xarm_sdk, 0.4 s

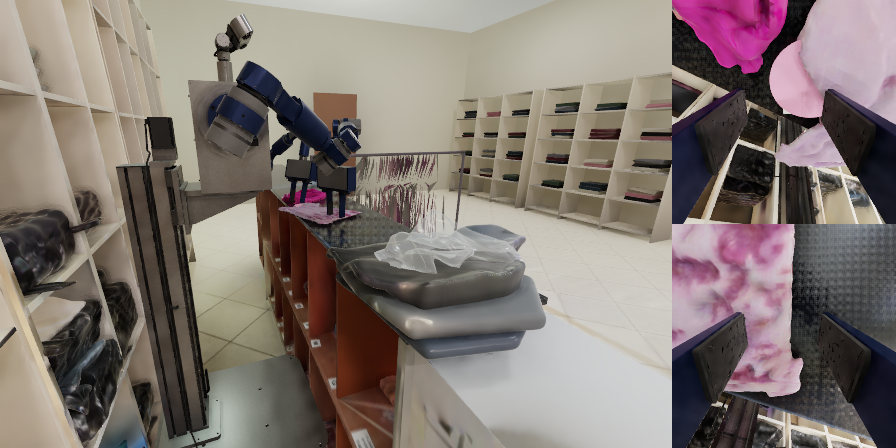R 349 68 35, 0 0 -100, 45 -89 1, 52. L 273 352 37, -22 -14 -97, 52 -86 0, 56. Camera -55 -997 320, 34 90 -28, 94 -35 0
right.set_servo_cartesian([349.0, 67.8, 35.3, 179.7, -0.1, 26.7])
right.set_gripper_position(512)
left.set_servo_cartesian([273.3, 352.3, 36.8, 179.8, 15.0, 31.1])
left.set_gripper_position(556)

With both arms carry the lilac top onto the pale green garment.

right.set_servo_cartesian([346.3, 68.6, 29.0, 179.0, -0.2, 26.1])
right.set_gripper_position(514)
left.set_servo_cartesian([272.2, 351.5, 30.5, 179.7, 14.9, 31.0])
left.set_gripper_position(551)
